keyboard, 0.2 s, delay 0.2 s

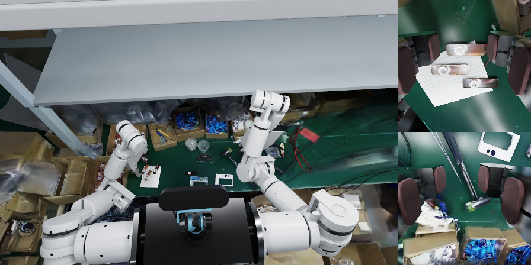R 227 1139 528, -18 98 -3, -97 -18 -16, 57. L -348 1252 526, -6 100 1, 43 1 90, 79. Camera 1277, -1 86 52, 100 2 0

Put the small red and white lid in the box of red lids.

L> f1 w1
